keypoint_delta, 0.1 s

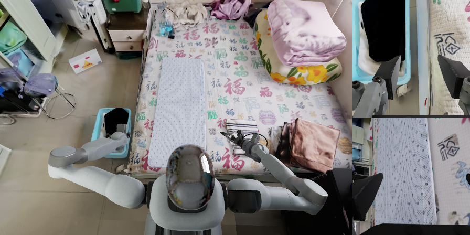R 324 1288 579, -54 56 62, 65 75 -11, 98. L -393 1313 613, -12 83 55, 99 15 -2, 49. Camera 1620, -1 87 49, 100 1 0

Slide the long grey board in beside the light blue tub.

R500500500503503499497496501 L501498498505501499496499499
